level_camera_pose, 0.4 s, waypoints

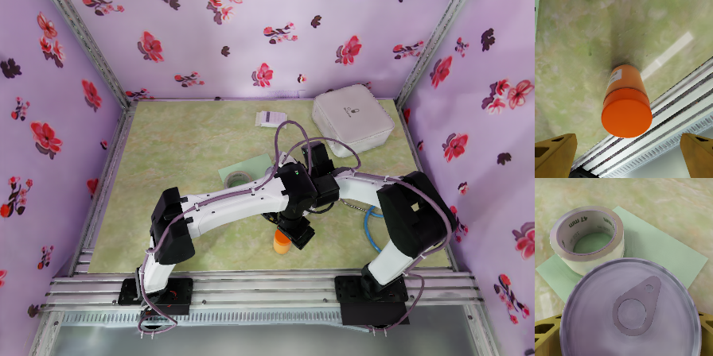R 34 765 437, -71 63 32, 41 0 91, 73. L 53 701 240, -2 100 -2, 72 0 -69, 79. Camera 843, 0 87 50, 100 0 0
R509691359429563532541500591073 L513675310498600498572500431079

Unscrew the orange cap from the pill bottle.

R507695359429563531540501591033 L513672309498600499574500432079
